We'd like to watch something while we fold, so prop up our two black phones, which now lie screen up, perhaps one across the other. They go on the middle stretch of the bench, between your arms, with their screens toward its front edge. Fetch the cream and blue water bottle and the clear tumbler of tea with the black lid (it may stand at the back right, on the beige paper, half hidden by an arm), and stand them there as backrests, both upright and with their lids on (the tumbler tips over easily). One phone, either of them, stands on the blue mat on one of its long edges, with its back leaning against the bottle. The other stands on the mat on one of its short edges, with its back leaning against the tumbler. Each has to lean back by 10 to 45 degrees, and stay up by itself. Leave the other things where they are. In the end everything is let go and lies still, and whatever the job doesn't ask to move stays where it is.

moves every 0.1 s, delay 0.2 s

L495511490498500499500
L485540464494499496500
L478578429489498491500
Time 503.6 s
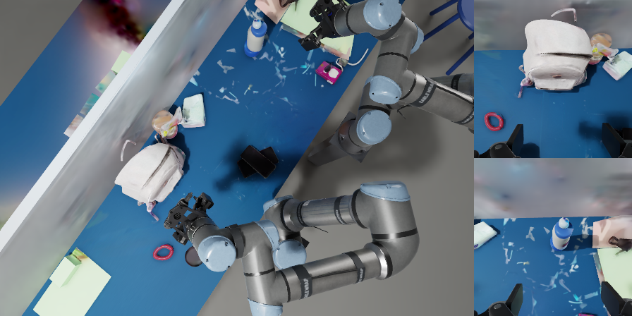C583 R558759383459587529558500582088 L465764244465589528559498581088

L480573433490498492500
L485600409488498487500
L492578430491499490500
L503596415490499486500
L514600414491500485500
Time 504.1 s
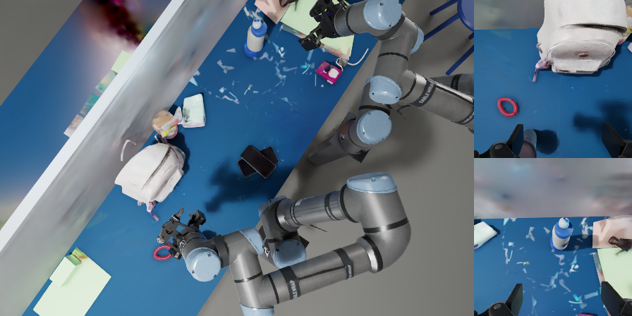C583 R558759383459587529558500582088 L459788222473595517557501582088

L514580432493500488500
L517567444495500489500
L513543465497500493500
L509526479499500496500
L505514489
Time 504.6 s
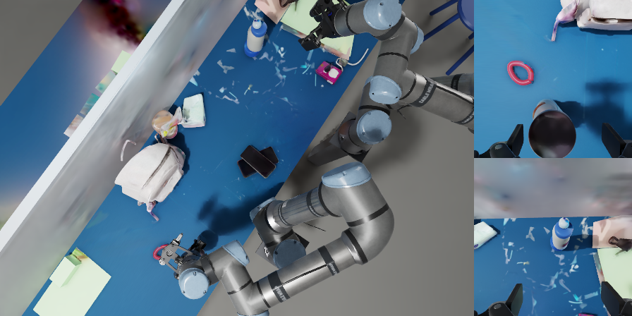C583 R558759383459587529558500582088 L462809204484598511557500582088

L502507495
L501504498
L500502499
hold
hold
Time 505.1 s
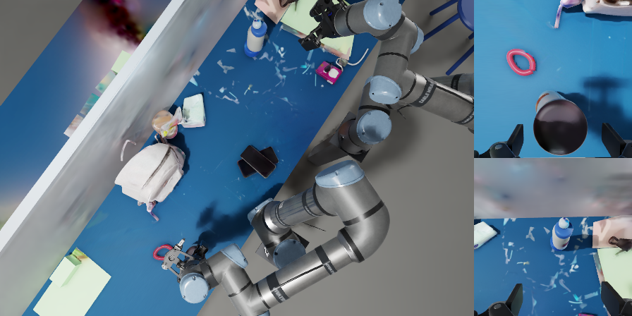C583 R558759383459587529558500582088 L463813201486598510557500582088

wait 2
L500504500
L500509500
L501513500
L501515499
L501515499
L501514499
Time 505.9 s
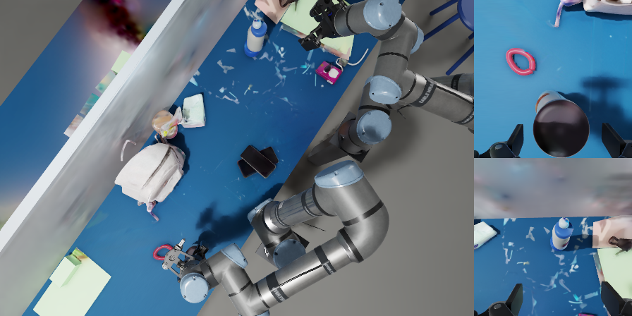C583 R558759383459587529558500582088 L463815201486598511557500582088

L501512500
L501511500
L501510500
L500509500
L500509500
